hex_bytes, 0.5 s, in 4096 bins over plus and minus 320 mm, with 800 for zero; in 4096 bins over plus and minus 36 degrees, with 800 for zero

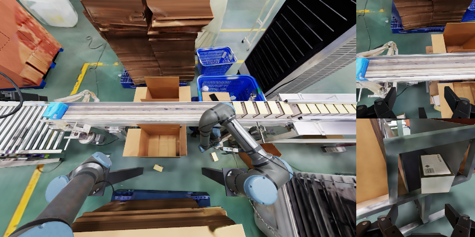R 113 1071 323, -78 57 26, 34 5 94, 88. L -625 363 256, 1 88 47, 100 0 -2, 88. Camera 779, -1 92 40, 100 1 0

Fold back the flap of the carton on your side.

80E8347F97DA8457DF0007F77F882C7ED7E3820000
